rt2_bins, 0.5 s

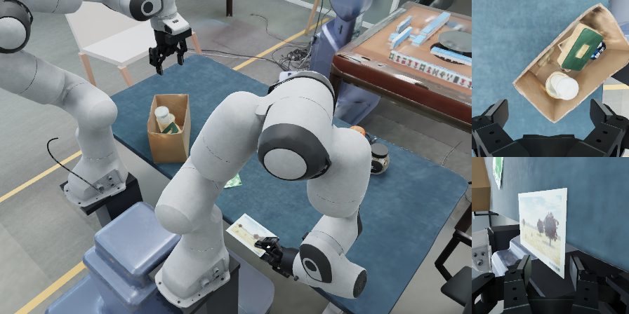R 139 -354 16, -1 87 -50, 0 -50 -87, 42. L 333 248 315, 0 0 -100, -100 0 0, 85. Camera -364 -707 998, 53 49 -69, 68 -73 0

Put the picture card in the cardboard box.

0 128 132 148 127 128 129 224 128 128 128 128 128 128 0
